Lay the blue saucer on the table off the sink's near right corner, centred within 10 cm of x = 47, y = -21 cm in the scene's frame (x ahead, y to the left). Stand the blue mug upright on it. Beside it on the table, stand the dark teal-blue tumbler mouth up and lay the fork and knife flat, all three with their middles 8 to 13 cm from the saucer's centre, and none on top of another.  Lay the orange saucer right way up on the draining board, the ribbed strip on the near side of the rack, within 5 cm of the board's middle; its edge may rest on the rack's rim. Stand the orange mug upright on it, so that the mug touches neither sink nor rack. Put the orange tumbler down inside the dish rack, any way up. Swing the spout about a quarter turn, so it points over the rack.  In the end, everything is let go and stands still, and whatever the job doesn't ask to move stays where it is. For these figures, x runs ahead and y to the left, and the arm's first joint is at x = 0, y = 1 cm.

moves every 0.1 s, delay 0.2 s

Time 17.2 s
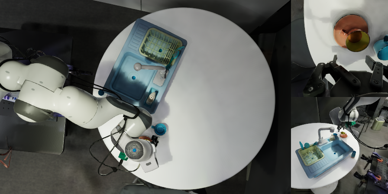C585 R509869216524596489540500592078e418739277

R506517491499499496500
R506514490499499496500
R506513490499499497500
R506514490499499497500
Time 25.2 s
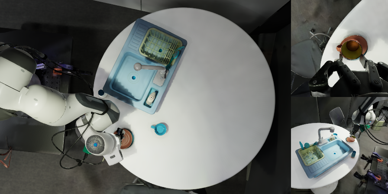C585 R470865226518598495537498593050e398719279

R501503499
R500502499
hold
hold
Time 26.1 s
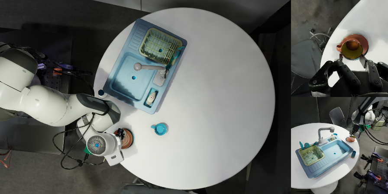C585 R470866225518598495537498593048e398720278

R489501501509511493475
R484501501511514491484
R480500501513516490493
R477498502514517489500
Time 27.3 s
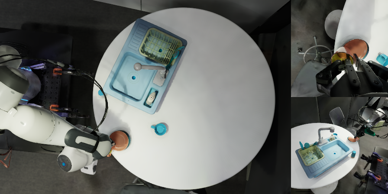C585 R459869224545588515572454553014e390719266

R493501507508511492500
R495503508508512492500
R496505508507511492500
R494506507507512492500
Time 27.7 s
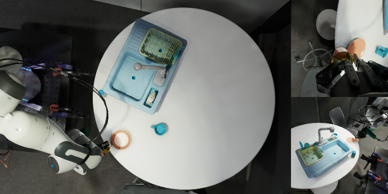C585 R457870225555582517574443536014e388719263

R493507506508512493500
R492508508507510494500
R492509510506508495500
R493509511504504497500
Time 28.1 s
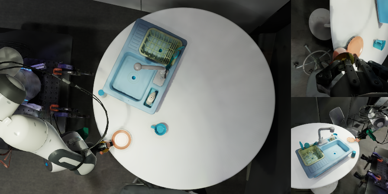C585 R457870224562577515574436522014e387720261

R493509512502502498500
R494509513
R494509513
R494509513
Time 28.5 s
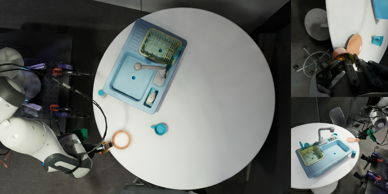C585 R457870223565575514573433517014e387720260

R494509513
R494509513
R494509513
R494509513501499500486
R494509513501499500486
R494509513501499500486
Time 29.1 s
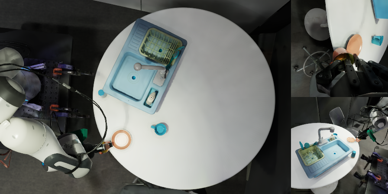C585 R457870223565574514573433516014e387720260

R494510514
R494510515
R495510515
R495510515
R495510515
R495510515
R495510515
R495510515
R497503512
R499496509
R502488506500497501490
R505481503499497501490
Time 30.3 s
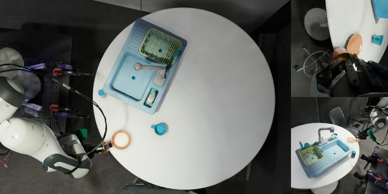C585 R457870223565574514573433516013e386720261

R509479502497494503489
R512479501496492504491
R515481502493489506493
R515483500490487508500
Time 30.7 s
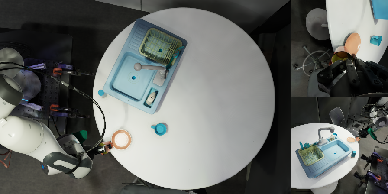C585 R458865222563576517573435522004e385718262

R514484497488485510500
R514483495486483511500
R515484493485483511496
R515485492485482511496
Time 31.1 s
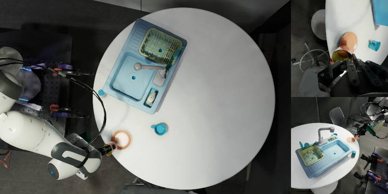C585 R463862221553583520572444540004e386717265

R515487491485482510496
R515490490485482510496
R516492490485483510496
R518495489485483510496
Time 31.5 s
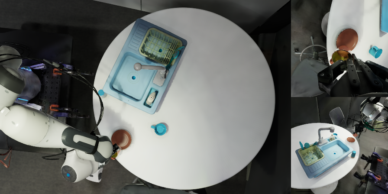C585 R468859219539590517567459562004e389717268

R521499489486482510496
R523503488486482510496
R524506488486482509496
R525508488487481510496
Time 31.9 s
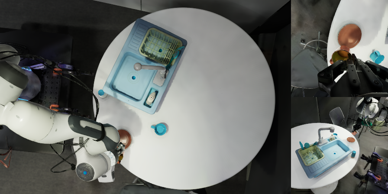C585 R473857217526596510557477579004e392718270

R525508489487481510496
R526508489487481510496
R527509489488481510496
R527509489488481510496
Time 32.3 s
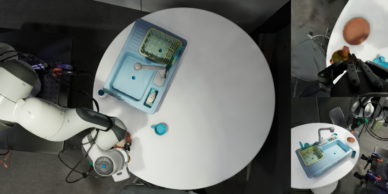C585 R479859214514599500541494591004e399722272

R528512489488481510496
R527513489489483510496
R521512492492487507496
R518512493494490506496
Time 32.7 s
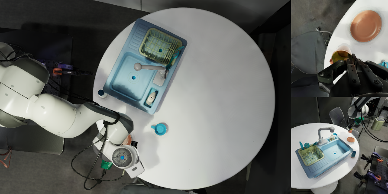C585 R486861212505599489521510597004e406727274

R514511493495492505496
R512509493496493504496
R512508495497494503496
R509506497498496502496
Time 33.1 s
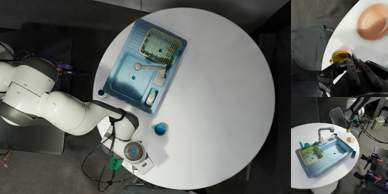C585 R491864210501599483511517598004e411731275

R508505498498497502496
R507506498498497502496
R508507498498496502496
R508507499499497502496
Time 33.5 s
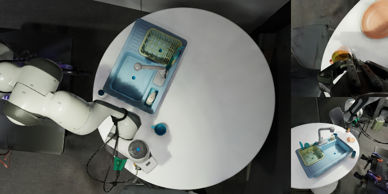C585 R493866209500598480508520598004e413734275

R506505500
R504503500
R503501500
hold
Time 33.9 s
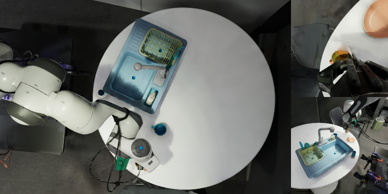C585 R494868208499598479505521598004e415736275

hold
hold
hold
hold
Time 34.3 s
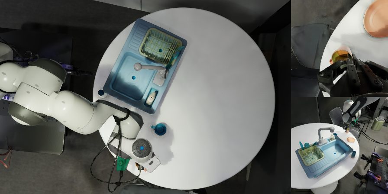C585 R494868208499598479505521598004e415736275

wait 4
R501501500500499498496
R502501499501499496496
R505503498501499492496
R507506497501500489496
R506509498502500488496
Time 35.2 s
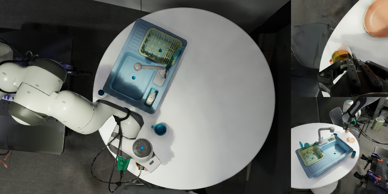C585 R495868208500598479504521598004e415737275

R504511499502500489496
R503510500502500490496
R502509502502501492496
R501509503502501494496
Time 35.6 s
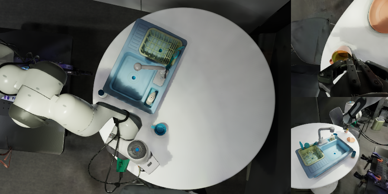C585 R497870206509597479506521598004e415737273

R501509504502500495496
R501507504502500496496
R501504503502500496496
R501502503501500496496
